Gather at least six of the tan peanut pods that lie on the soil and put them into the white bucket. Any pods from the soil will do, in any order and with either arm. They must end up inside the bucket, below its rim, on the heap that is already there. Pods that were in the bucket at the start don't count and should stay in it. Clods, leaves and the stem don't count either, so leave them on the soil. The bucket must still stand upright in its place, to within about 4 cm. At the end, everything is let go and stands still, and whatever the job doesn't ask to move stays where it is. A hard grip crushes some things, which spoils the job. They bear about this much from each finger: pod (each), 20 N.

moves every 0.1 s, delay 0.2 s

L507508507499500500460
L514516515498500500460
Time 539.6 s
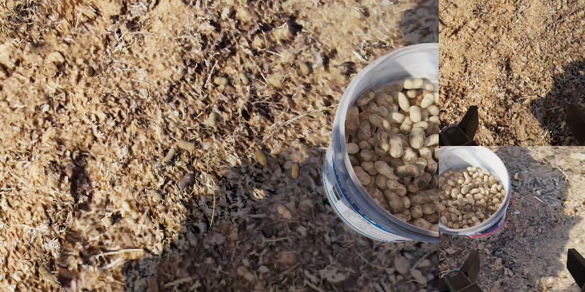C575 R600629251501588547600498501088 L430629252502588547600498498088

L527530528496500500460
L533538535495500500460
L540545542493500500476
L541546543491500500482
L543547544489500501500
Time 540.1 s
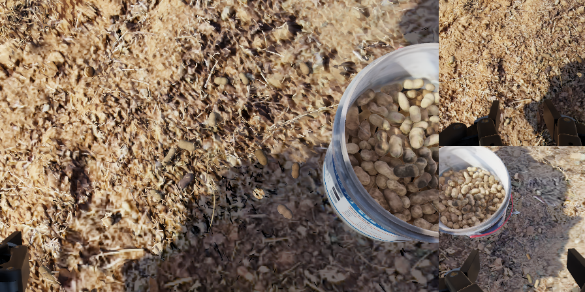C575 R600629251501588547600498501088 L440639263502590543600498499040

L542546544489500501500
L541547543489500501500
L541548543489500500500
L541549543488500501500
L541549543488500501500
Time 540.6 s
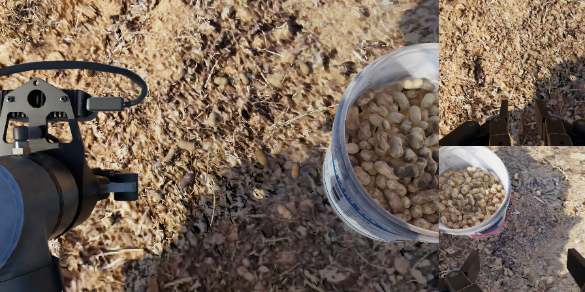C575 R600629251501588547600498501088 L461663284501597525600499499030

L539552541489500501500
L538554539489500500500
L535556537491500500500
L534557535491500500500
L528554529494500501500
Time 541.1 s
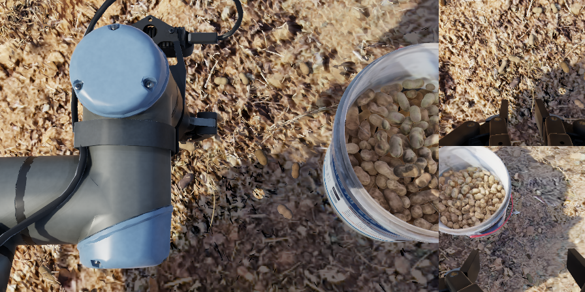C575 R600629251501588547600498501088 L478685301501600509600499499030

L523549524494500501500
L515538516
L511530512
L506516506
L503507503
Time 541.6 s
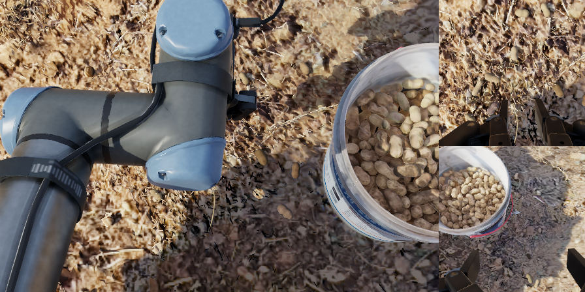C575 R600629251501588547600498501088 L489707312500600500600500499030

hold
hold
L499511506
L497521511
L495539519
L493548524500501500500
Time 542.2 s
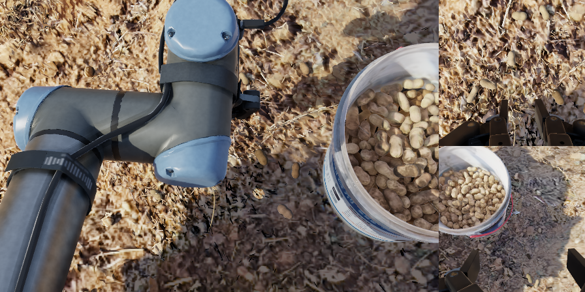C575 R600629251501588547600498501088 L490713315500600500600500499030

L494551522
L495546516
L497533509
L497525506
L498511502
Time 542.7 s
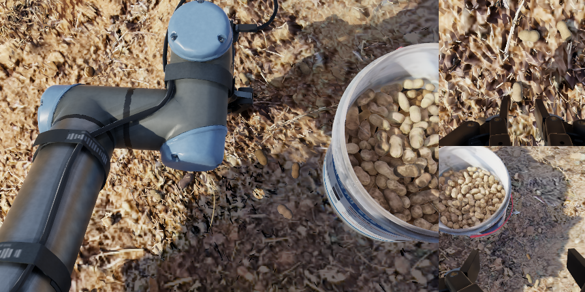C575 R600629251501588547600498501088 L488732323500600500600500498030

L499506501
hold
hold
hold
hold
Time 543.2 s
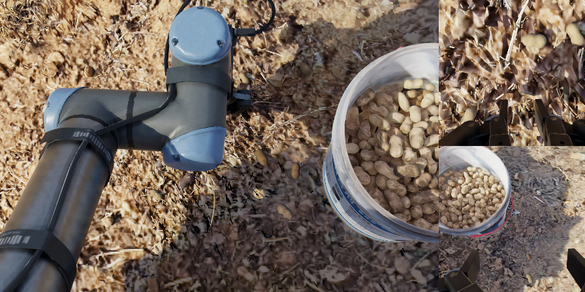C575 R600629251501588547600498501088 L487736324500600500600500498030

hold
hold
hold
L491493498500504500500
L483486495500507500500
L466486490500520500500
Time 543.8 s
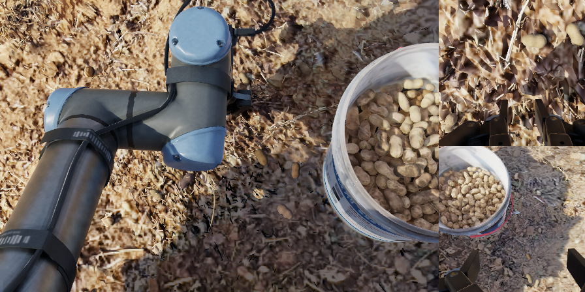C575 R600629251501588547600498501088 L487736324500600500600500498030

L456491487500531500500
L454501487500537500500
L461507489500536500500
L475512492500523500500
L483512495500512500500
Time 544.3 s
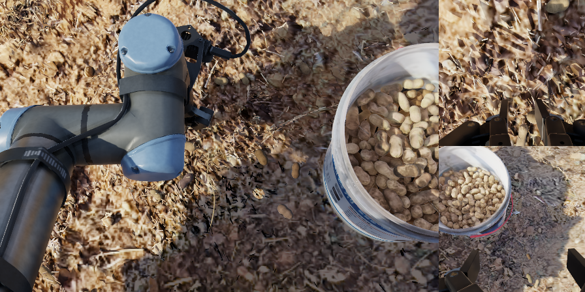C575 R600629251501588547600498501088 L469734319499600500589500455030

L494507498
L497504498
hold
hold
hold
